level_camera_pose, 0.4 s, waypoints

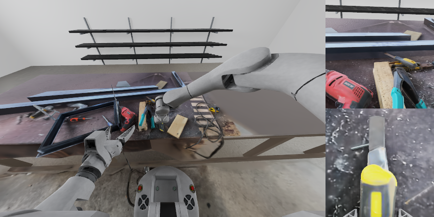R -15 628 463, -3 94 34, 100 0 9, 37. L -225 426 284, 1 36 93, 100 -4 0, 119. Base. Camera 653, 0 70 71, 100 0 0
R496657366497594534600500509037 L444606321501536593600496500119 B500500500

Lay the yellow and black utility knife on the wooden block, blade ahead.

R497647366497594534600500509032 L444607321
